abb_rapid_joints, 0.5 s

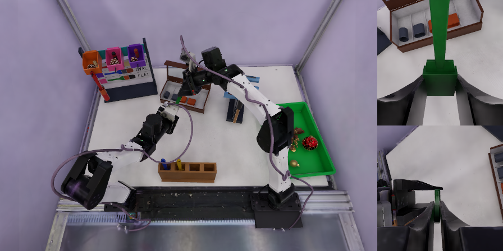R joints 32 121 119 -36 -42 1, 395 81 257, 12 88 -46, 82 -35 -45, 7. L joints -30 78 29 29 -5 11, 349 129 135, 86 -39 -33, -47 -86 -20, 39. Camera -157 29 973, 48 2 -88, 0 -100 -3
T_ROB_R: MoveAbsJ [32.4,120.7,118.7,-36.4,-41.6,1.3], vmax, fine, tool0;
T_ROB_R: g_MoveTo 6.8;
T_ROB_L: MoveAbsJ [-30.4,77.6,29.3,29.1,-5.0,10.7], vmax, fine, tool0;
T_ROB_L: g_MoveTo 38.6;

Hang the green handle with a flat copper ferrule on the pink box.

T_ROB_R: MoveAbsJ [32.1,120.3,118.4,-36.6,-41.8,1.1], vmax, fine, tool0;
T_ROB_R: g_MoveTo 29.3;
T_ROB_L: MoveAbsJ [-30.3,77.5,29.4,28.6,-5.1,11.0], vmax, fine, tool0;
T_ROB_L: g_MoveTo 0.0;
